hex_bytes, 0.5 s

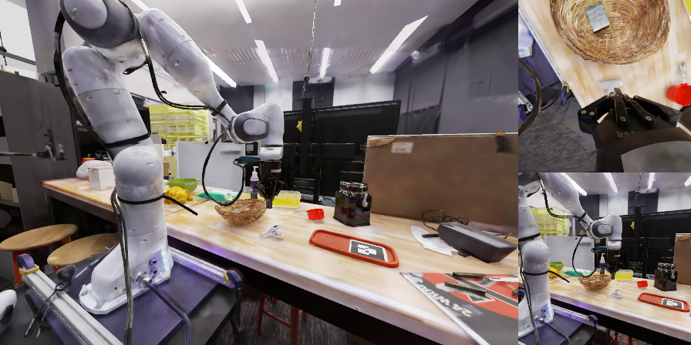R 39 201 601, -1 100 2, 77 0 64, 0. Camera 306, 0 13 99, 100 -1 0

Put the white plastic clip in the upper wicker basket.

74E7FF8648067E878D8C3
